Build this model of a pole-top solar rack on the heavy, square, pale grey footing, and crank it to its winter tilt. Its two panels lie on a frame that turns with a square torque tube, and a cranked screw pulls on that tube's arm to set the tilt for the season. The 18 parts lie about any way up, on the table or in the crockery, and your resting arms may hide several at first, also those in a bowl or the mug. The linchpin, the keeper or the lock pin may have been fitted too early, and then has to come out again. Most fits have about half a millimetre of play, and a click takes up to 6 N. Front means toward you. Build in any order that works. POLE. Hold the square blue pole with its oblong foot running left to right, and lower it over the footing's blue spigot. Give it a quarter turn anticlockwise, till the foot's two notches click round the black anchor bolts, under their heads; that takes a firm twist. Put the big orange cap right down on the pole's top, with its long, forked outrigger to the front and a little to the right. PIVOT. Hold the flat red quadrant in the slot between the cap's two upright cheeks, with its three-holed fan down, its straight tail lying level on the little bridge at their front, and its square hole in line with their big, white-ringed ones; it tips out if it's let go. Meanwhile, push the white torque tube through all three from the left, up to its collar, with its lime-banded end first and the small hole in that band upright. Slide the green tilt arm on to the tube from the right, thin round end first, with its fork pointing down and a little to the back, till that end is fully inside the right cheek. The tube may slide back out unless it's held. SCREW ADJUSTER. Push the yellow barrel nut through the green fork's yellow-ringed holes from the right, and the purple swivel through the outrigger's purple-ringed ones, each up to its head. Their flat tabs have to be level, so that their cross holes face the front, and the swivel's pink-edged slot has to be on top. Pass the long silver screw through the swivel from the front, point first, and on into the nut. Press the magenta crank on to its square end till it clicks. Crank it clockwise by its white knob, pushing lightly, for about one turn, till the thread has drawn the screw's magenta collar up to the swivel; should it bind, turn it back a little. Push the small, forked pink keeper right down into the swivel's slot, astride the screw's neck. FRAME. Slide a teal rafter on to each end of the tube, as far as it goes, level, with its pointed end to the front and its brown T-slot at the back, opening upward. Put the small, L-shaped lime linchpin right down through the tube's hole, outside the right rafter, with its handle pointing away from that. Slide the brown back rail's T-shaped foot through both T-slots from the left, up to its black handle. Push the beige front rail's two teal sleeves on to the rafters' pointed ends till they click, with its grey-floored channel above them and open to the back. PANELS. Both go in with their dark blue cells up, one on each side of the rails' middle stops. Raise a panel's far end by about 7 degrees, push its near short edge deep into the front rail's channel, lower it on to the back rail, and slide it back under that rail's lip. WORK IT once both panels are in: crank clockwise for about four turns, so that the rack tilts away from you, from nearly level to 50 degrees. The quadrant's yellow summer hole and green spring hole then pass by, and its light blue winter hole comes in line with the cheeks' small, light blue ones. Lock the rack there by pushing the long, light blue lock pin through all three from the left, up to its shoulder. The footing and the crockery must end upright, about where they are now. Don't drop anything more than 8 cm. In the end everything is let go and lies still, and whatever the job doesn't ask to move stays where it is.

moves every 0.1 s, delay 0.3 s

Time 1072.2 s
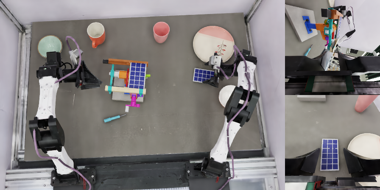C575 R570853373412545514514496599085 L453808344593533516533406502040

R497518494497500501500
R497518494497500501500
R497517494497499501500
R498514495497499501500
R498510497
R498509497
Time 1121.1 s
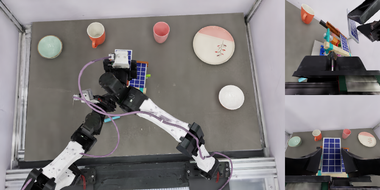C575 R477788363502527596600499498069 L468811337521515596575434494000

L502492505
L501496503
L501497503
L501497503
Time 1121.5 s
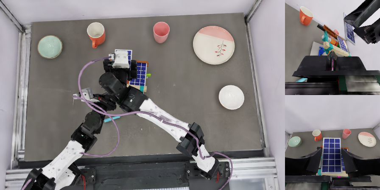C575 R477788363502527596600499498069 L468808338522513597574433492000

L501497502
L501497502
L501497502
L501498502
L501498502
L501498502
L501498502
L501497502
L501498499
L501500495
L501500492
L500501489
L498503487499499500514
L497507484498499501508
L498512478495501502511
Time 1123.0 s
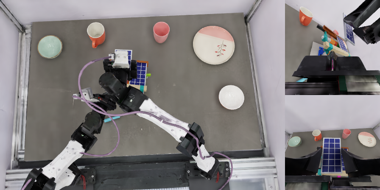C575 R477788363502527596600499498069 L468808338521513597574433492000

L500521472491503504500
L502517470487509503509
L504511470484514501507
L503502476482519498511
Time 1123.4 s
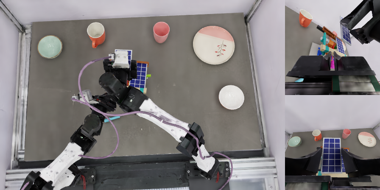C575 R477788363502527596600499498069 L468805335522511597573433491011

L504491483482523494507
L501488489483523492511
L502493488483525491507
L503499486482526492505
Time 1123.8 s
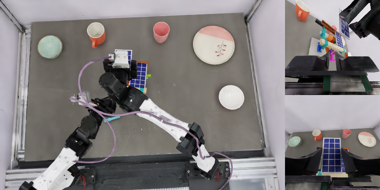C575 R477788363502527596600499498069 L467802331532520593572431490023

L504502486481526492500
L502502486480527491500
L501501485480527491500
L498502485480527490500
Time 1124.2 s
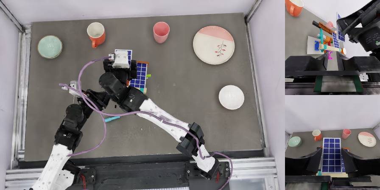C575 R477788363502527596600499498069 L463797333548526584564425487030

L497503484480528490500
L496504483480528490500
L495504483480527490500
L495503483480526490500
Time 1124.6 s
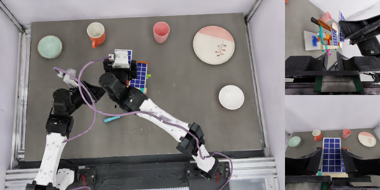C575 R477788363502527596600499498069 L459796335563532571556418488030

L495502484480525490500
L495502484481522490500
L496502484482520490500
L498501481483518490500
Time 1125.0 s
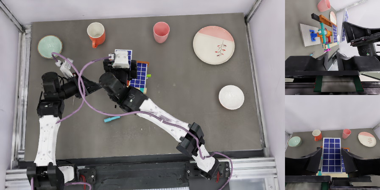C575 R477788363502527596600499498069 L454796338577537552548413491030

L499498481484516491500
L499497481485515491500
L500495481486514490500
L498498486489513490500
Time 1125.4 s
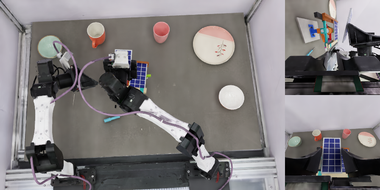C575 R477788363502527596600499498069 L450798341586539534543410495030

L496500491491511490500
L497504493492508491500
L498505492492505492500
L501503490492503492500
